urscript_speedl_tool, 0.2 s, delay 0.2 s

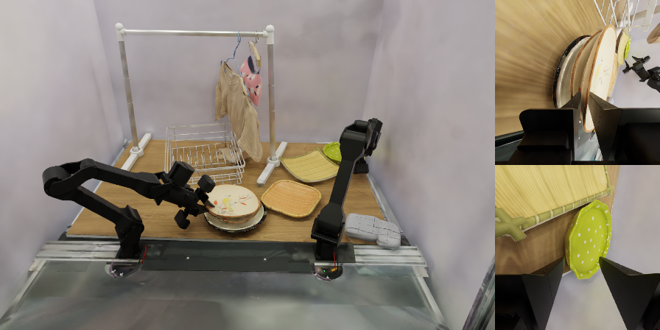R 455 765 1331, -6 69 72, -5 -72 69, 53. L -127 754 959, 66 64 38, 56 -77 31, 7. Camera 822, 0 52 85, 100 0 0

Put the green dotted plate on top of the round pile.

speedl(in_tool([-0.001, -0.013, 0.012, 0.00, 0.00, 0.00]), a=5) # right
rq_move(95) # right
speedl(in_tool([-0.001, -0.011, 0.002, 0.07, 0.00, 0.00]), a=5) # left
rq_move(255) # left
